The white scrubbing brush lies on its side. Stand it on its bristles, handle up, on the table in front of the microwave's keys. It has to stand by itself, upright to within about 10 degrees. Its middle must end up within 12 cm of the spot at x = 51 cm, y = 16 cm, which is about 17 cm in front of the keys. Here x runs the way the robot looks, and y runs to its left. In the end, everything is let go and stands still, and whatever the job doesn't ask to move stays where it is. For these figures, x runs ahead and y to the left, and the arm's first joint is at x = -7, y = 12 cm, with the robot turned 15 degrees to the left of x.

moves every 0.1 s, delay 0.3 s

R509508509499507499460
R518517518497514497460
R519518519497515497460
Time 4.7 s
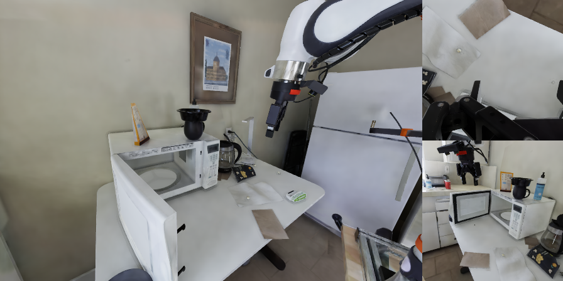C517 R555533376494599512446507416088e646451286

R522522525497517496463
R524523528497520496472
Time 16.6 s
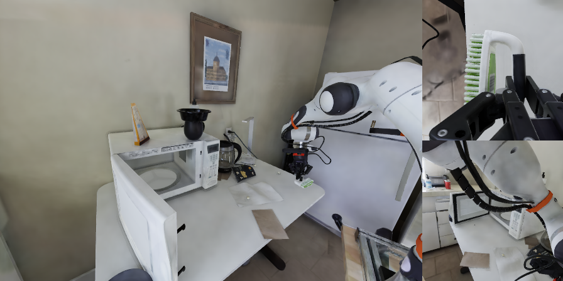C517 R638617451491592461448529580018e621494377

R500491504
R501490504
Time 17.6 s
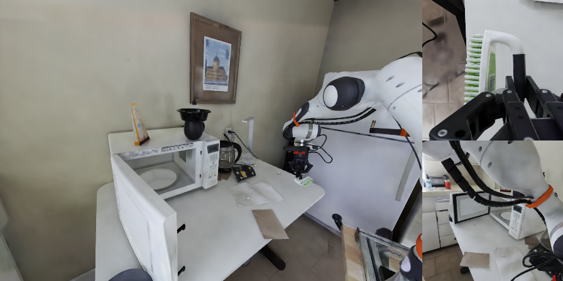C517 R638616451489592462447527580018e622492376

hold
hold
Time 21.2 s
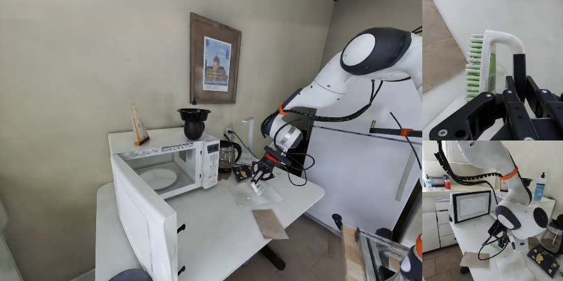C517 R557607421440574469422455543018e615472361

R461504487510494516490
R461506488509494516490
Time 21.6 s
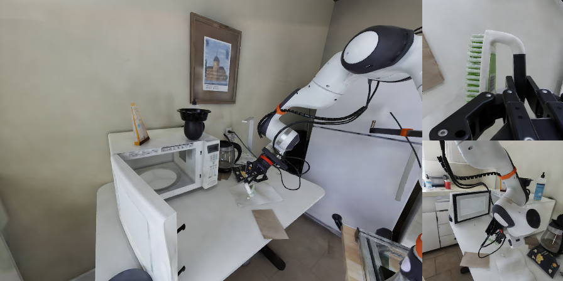C517 R548605417434568468425443534018e615472361

R466506492509493517490
R467506495509493517490
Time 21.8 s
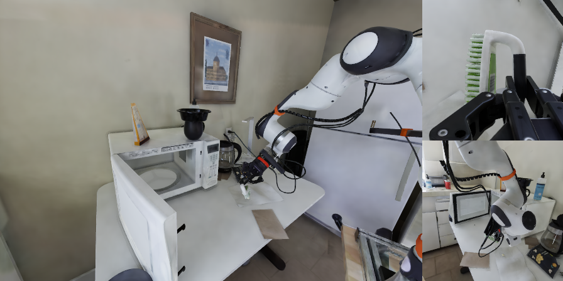C517 R540605414429562467430434527018e614474363

R467507496508493518490
R469512497508493519490
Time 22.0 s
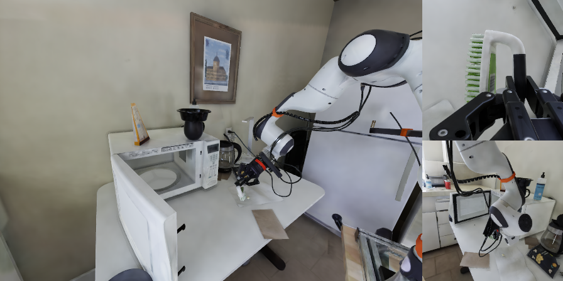C517 R536606412427560466432430522018e614475364

R470517498507493519490
R473525499507493519490
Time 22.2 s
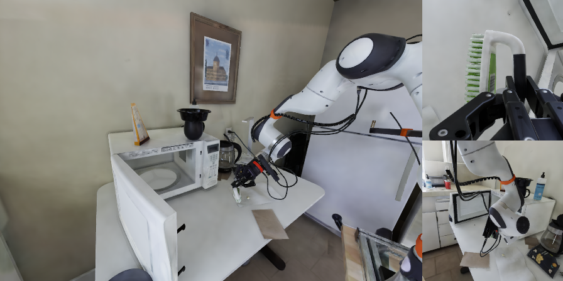C517 R530606409424554464438422514018e614478366

R475529501507494518490
R481525503505496514490
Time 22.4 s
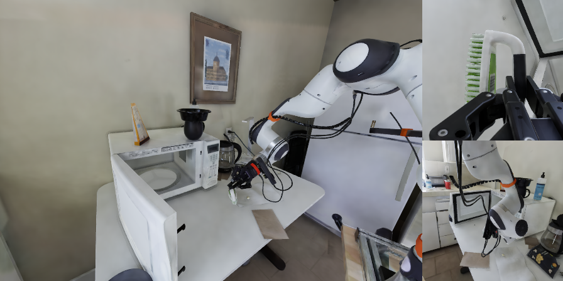C517 R526607407422549462445417508018e614481369

R486525505504497512490
R490523506504498511490
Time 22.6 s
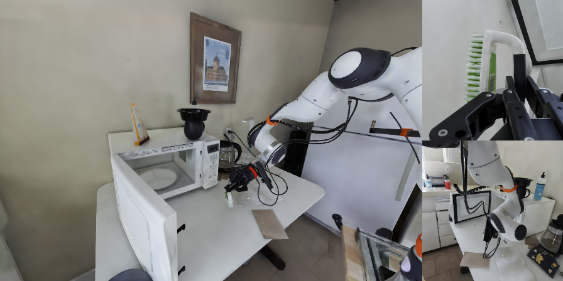C517 R524610406420545460450414504018e614485371

R492521506504498510490
R494520505503498508490
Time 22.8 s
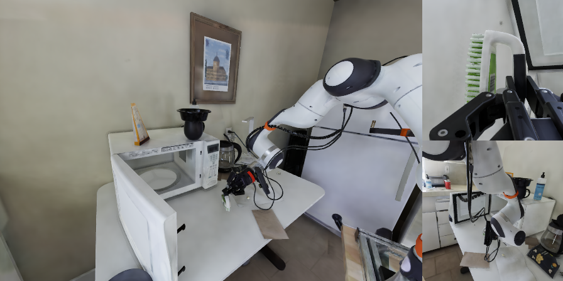C517 R521613405419540458455411500018e614490374

R495518504503498507490
R496516503502499505490
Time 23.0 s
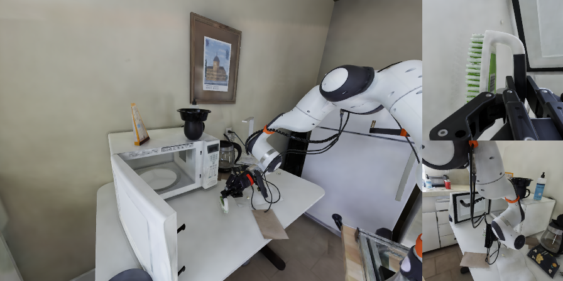C517 R519617405417537457461408497018e614495376

R497515503502499504490
R498514503
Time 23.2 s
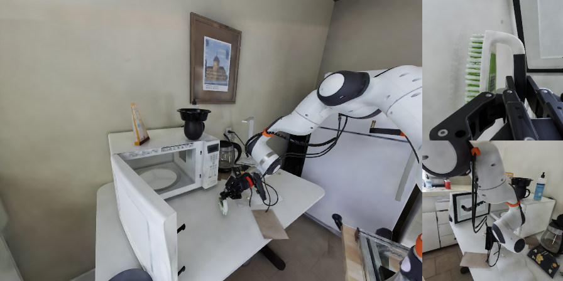C517 R519618405417535457463407496018e614498378

R499514502
R499513502
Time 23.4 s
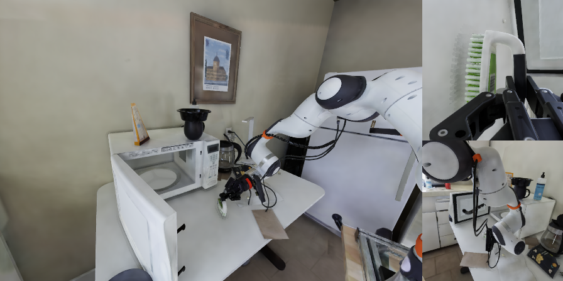C517 R518620406416533456465406495018e614500378

R500511501
R500509501
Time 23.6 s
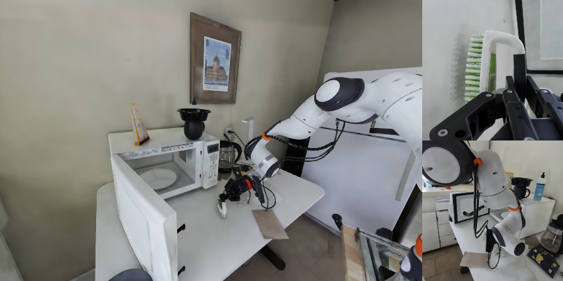C517 R518621406416533456466406494018e614502379

R500507501
R500506501
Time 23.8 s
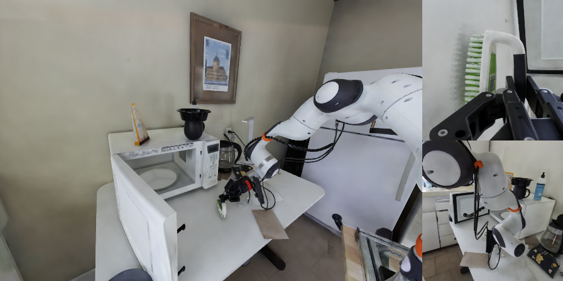C517 R518622406416532456467406494018e614503379

R500505501
R500506500
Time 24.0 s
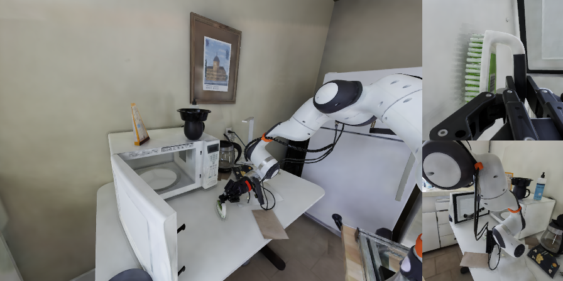C517 R518623406416532456467406494018e614504380

R500505500
R500505500
R500503500
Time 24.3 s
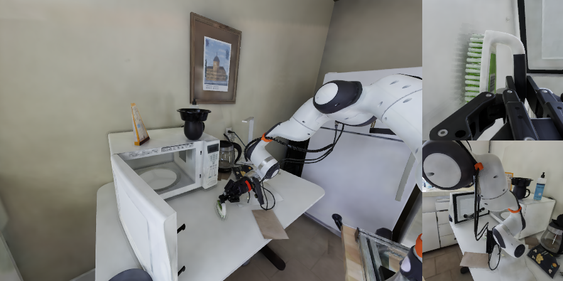C517 R518623406416532456467406494018e614504380

hold
hold
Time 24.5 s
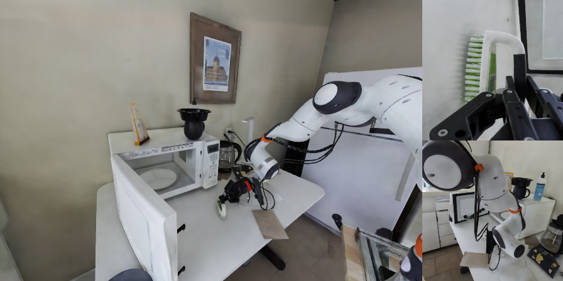C517 R518624406416532456467406494018e614505380

hold
R501501501500501499520
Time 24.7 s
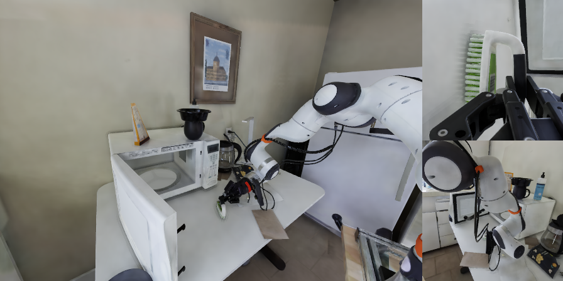C517 R518624406416532456468406494018e614505380

R501501501500501499520
R501501501500501499520
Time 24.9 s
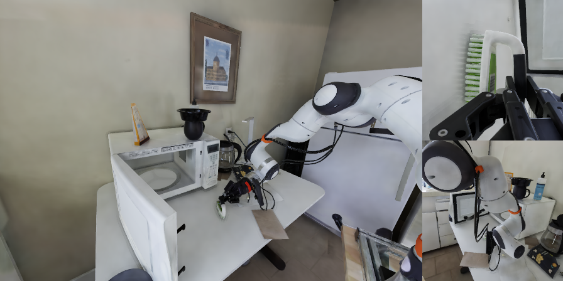C517 R518624406416532456468406494018e614505380

R500501500500500499512
R500501500
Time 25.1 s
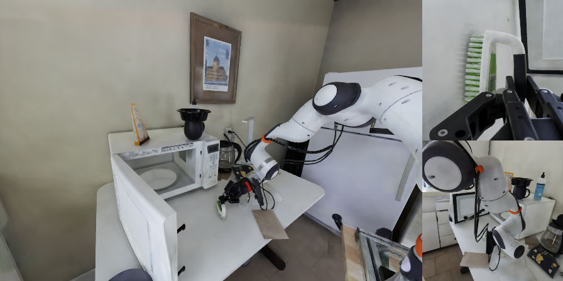C517 R518624406416532456468406494022e614505380

hold
hold
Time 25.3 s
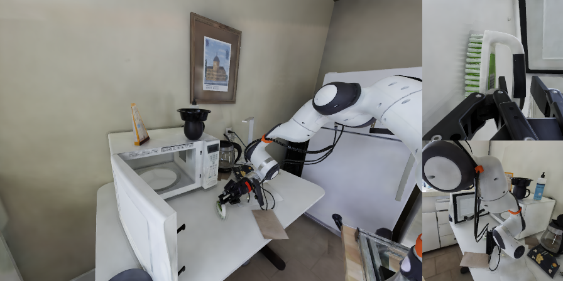C517 R518624406416532456468406494038e614505380

hold
hold
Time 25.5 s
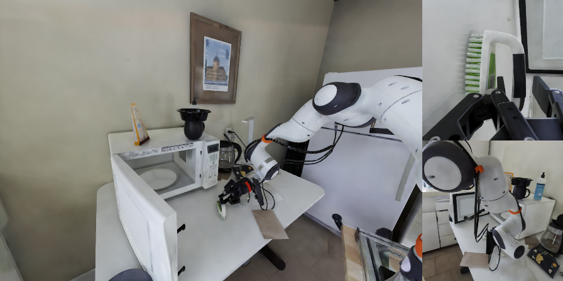C517 R518624406416532456467406494038e614505380

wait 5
R510496505
R521491510
R533482517
R542473521
R543456520
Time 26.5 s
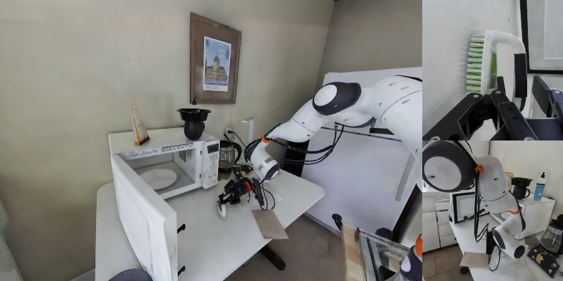C517 R519625407416533456467406493038e615505380

R540444516
R528453507
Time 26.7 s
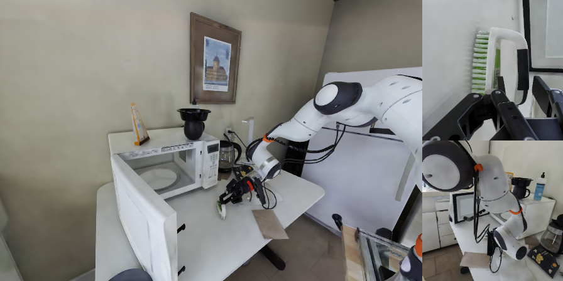C517 R524623410416534457466406492038e617503380

R517467498
R509481490
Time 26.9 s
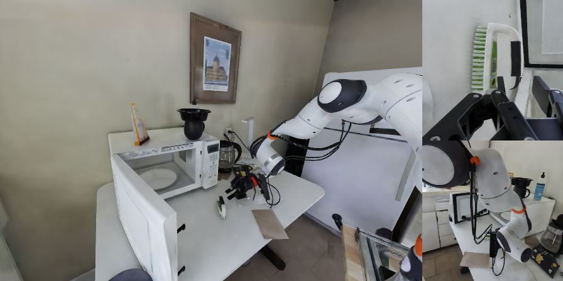C517 R529618415416533458467406493038e620500379

R506490487
R505493488497499501500
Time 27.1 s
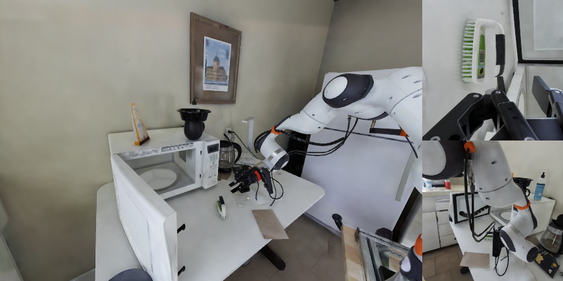C517 R532613417416533458467406492038e621497378

R505493490
R505492494
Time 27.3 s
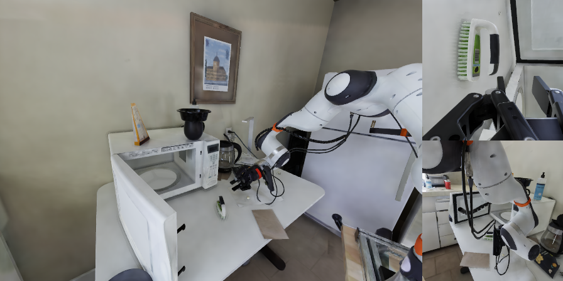C517 R532611417416534458466406492038e621495377

R504493498
R502494500
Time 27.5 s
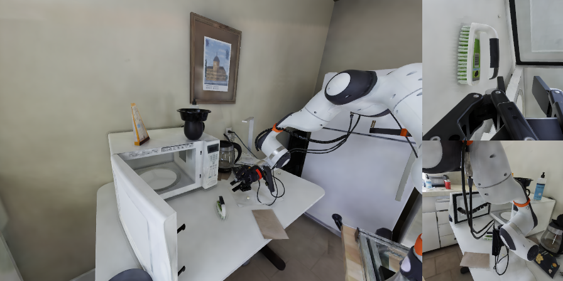C517 R533611415416533457467406493038e622495377

R500496501
hold
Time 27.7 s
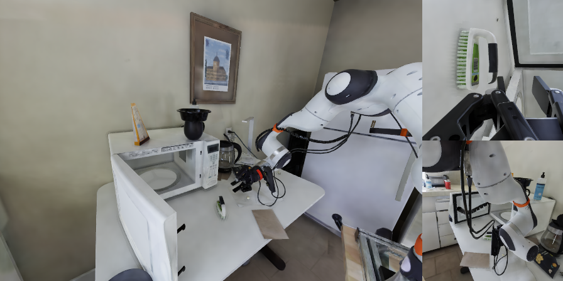C517 R533610414416532456467406494038e622495377

hold
R498501501
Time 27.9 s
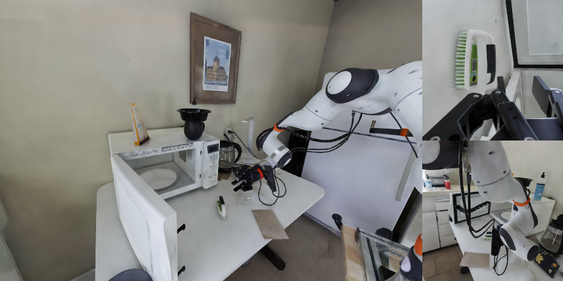C517 R534609414416532456467406494038e622494377

R498501501
R498501502
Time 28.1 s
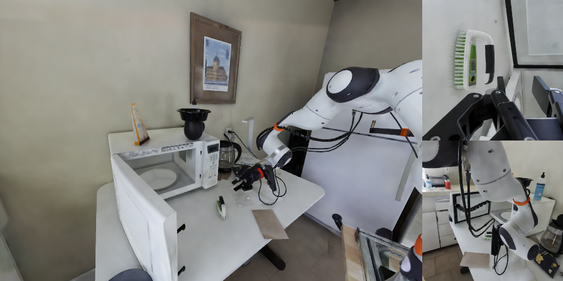C517 R534609414416532456467406494038e622493376

R499501502
R499502502
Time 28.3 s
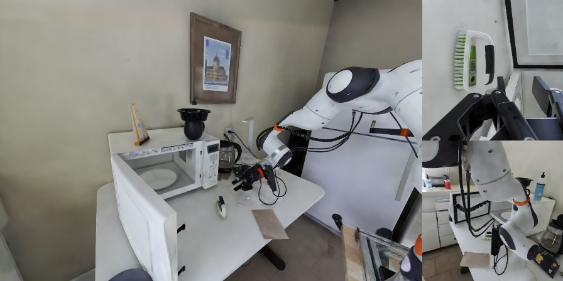C517 R534609414416532456467406494038e622493376

R499502501
R499502501
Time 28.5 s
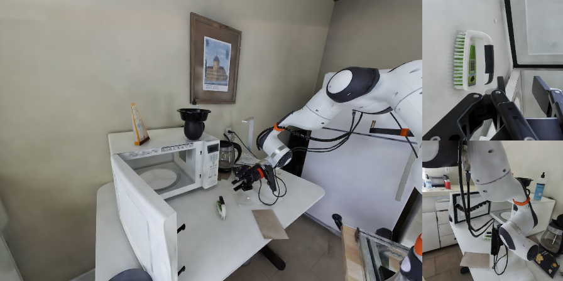C517 R534609414416532456467406494038e622493376

R499502501
R499502501
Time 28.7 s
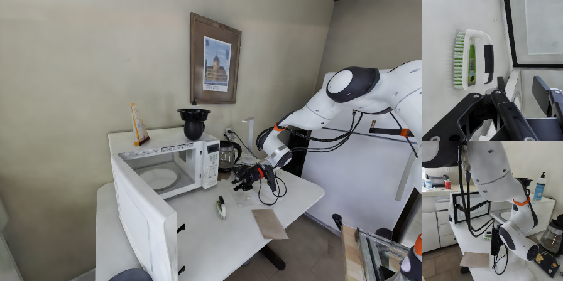C517 R534609414416532456467406494038e622493376

R499502501
R499502501
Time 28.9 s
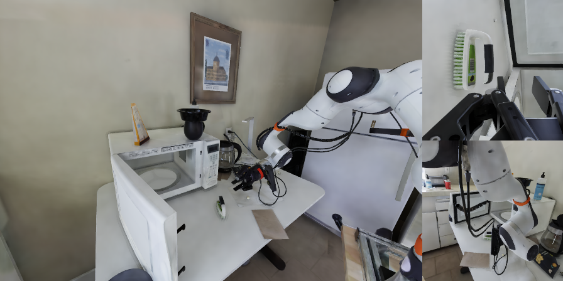C517 R534609414416532456467406494038e622493376

R499502501
R499502501
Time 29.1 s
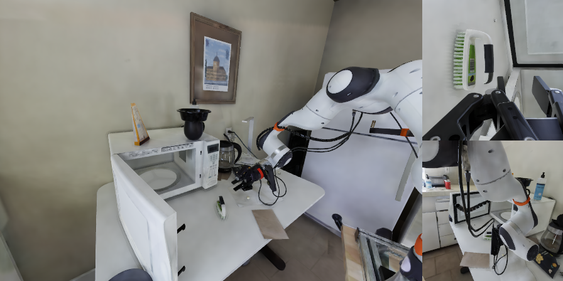C517 R534609414416532456467406494038e622493376

R499502501
hold
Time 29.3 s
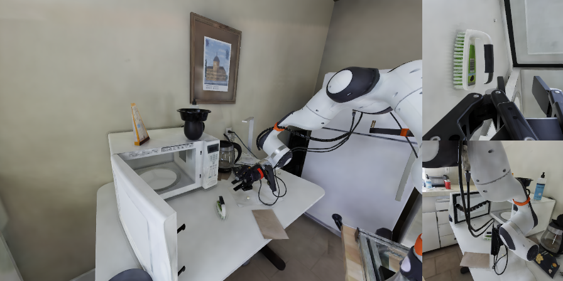C517 R534609414416532456467406494038e622493376

hold
R500501502
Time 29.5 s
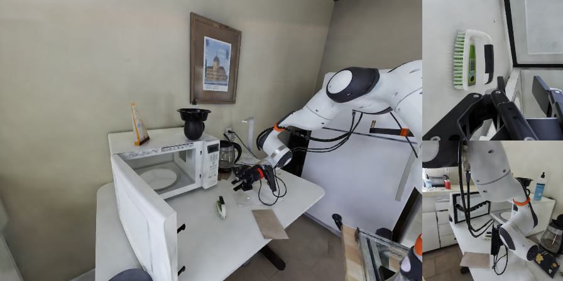C517 R534609414416532456467406495038e622493376

R500500502
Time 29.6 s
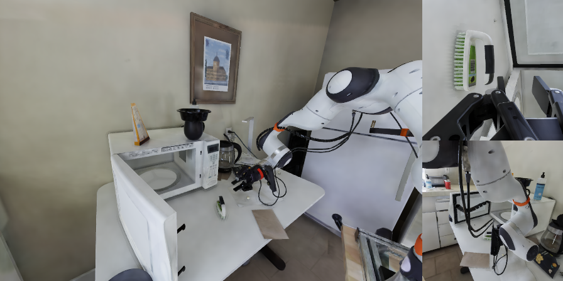C517 R534609414416532456467406495038e622493376

done
